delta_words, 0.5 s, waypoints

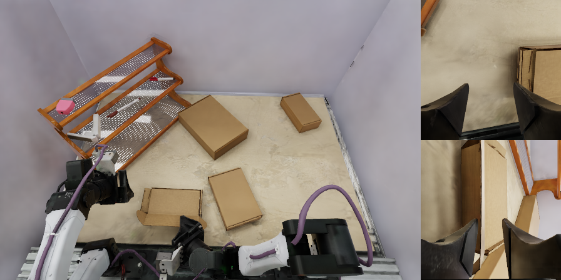R -87 775 203, -73 32 60, 3 -87 50, 34. L -292 759 301, 20 80 57, 98 -21 -5, 58. Camera 856, 0 83 56, 100 0 0

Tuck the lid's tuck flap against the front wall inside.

R right 8 down 14 tipaway 1 ccw 1 tipright 2 close 33 L right 0 tipaway 0 close 1
